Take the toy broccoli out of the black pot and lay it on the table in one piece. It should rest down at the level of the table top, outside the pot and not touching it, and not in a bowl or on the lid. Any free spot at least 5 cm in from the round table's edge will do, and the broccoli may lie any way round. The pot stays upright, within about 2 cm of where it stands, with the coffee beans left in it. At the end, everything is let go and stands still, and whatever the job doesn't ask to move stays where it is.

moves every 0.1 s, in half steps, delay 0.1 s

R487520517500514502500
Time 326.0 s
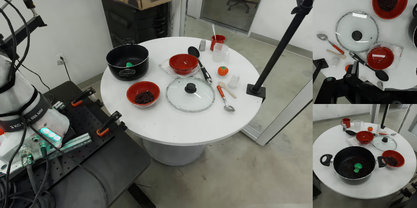C549 R500530379509598515425497566088e392445309

R473540534500528504500
R473542538500528504500
R470552548498534502500
R470556550498540502500
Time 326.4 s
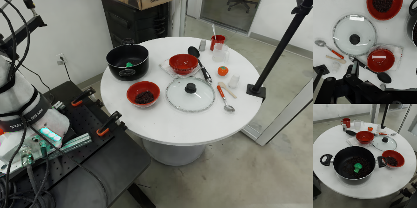C549 R496535383508599514432496573088e392445310

R477548540500534502500
R477552542500536502500
R474554544500542502500
R479546536500536502500
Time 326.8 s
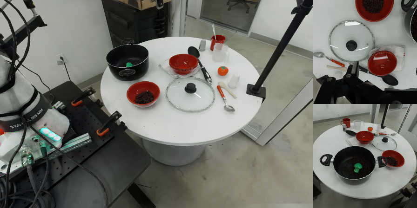C549 R491543390508599511445495584088e393445313

R477552540498538502500
R474556544498540504500
R481548537500534502500
R481552541500538502500
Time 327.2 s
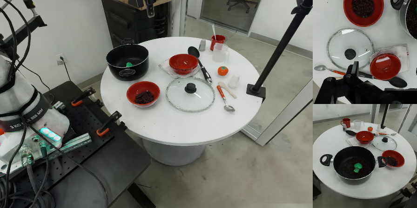C549 R486550396508599509461495592088e395444317

R478558542500542502500
R481548537500536502500
R479554540498538504500
R476558544498540504500
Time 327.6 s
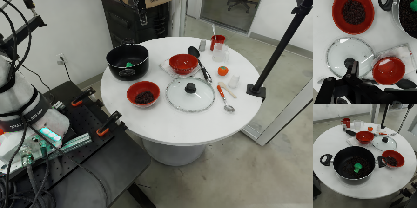C549 R481558402507600507479495598088e398444322

R483548537498534502500
R482554543498536502500
R480558545498540502500
R487548539498534502500
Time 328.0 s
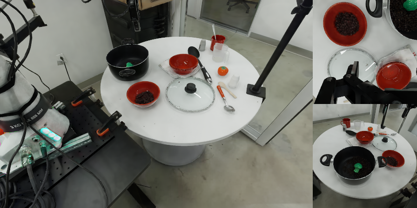C549 R476566408505600505496496600088e402445327

R484554545498536502500
R484556551498540502500
R488546545498534500500
R484554551498536502500
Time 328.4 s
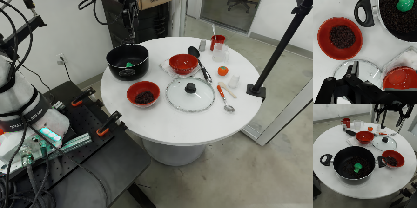C549 R471574413504600503515496599088e406446333

R482558555498540502500
R486550549498532502500
R482556555498534502500
R479560559498538504500
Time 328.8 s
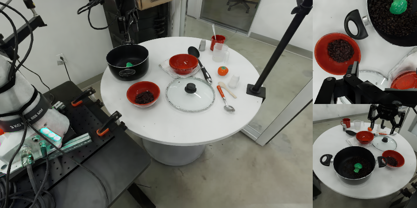C549 R467582419502600502532498595088e412448339

R484550551498534502500
R482558555498528502500
R479564557498526502500
R484554551498520500500
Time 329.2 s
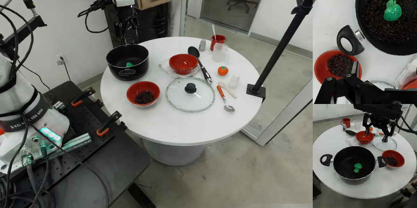C549 R462590425500600500547500588088e417451345

R482560553500512500500
R481566557500506498500
R486554549
R486560549
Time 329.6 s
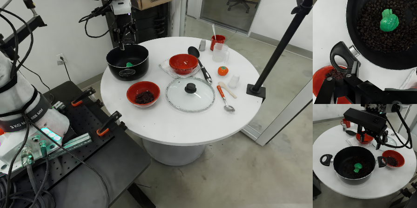C549 R458598431499600500552501585088e421454352

R488558547
R490556545
R497542536
R499536532
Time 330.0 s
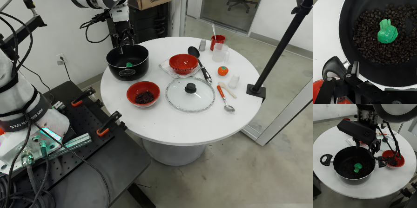C549 R454606436498600500552501585088e424459359

R504532530
R504528528
R504526526
R504524524
